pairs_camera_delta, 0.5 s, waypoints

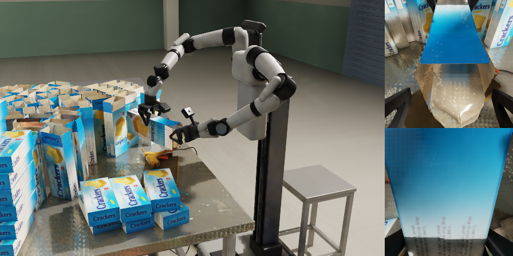R -194 -28 1913, -2 93 37, -64 27 -72, 56. L -61 26 1813, -72 10 69, 64 -28 71, 89. Camera 871, 0 -94 -34

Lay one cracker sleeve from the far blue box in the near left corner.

R: position x=+1 y=+3 z=-1 rotation rx=-1.3 ry=+0.8 rz=-0.8 grip=-6 | L: position x=+3 y=-3 z=-2 rotation rx=-0.8 ry=+0.4 rz=-1.2 grip=-14
